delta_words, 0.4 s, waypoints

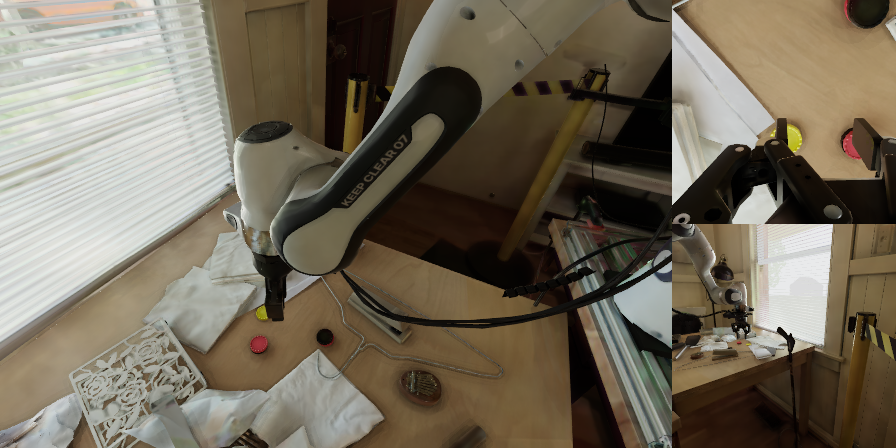R -89 518 380, -2 100 -1, 8 -1 -100, 53. Camera 580, 2 64 77, 100 -4 0

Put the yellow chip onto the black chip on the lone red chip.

R left 44 down 37 away 20 cw 11 tipright 1
